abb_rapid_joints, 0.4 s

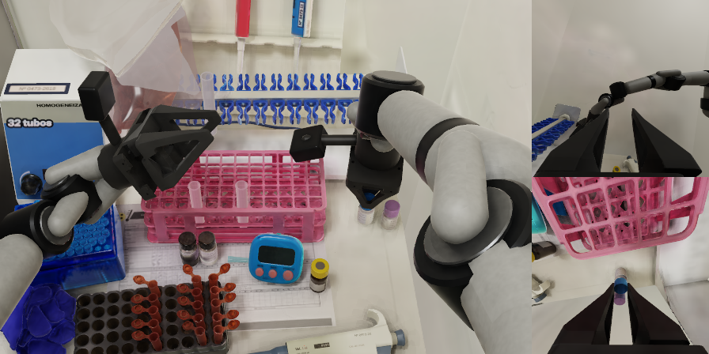R joints -79 2 -110 -25 47 20 -59, 566 -179 55, 1 -1 -100, 97 -25 1, 19. L joints -32 25 -33 -67 76 -3 -88, 528 30 242, -8 -84 53, -95 23 22, 35. Camera 13 -6 786, 63 -4 -78, -6 -100 0
T_ROB_R: MoveAbsJ [-78.7,1.8,-109.7,-25.5,47.1,19.7,-58.9], vmax, fine, tool0;
T_ROB_R: g_MoveTo 19.5;
T_ROB_L: MoveAbsJ [-32.5,24.7,-33.3,-66.5,75.6,-3.4,-88.2], vmax, fine, tool0;
T_ROB_L: g_MoveTo 35.1;

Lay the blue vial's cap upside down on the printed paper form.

T_ROB_R: MoveAbsJ [-88.6,9.9,-110.8,-38.4,50.0,10.7,-56.6], vmax, fine, tool0;
T_ROB_R: g_MoveTo 8.6;
T_ROB_L: g_MoveTo 36.1;
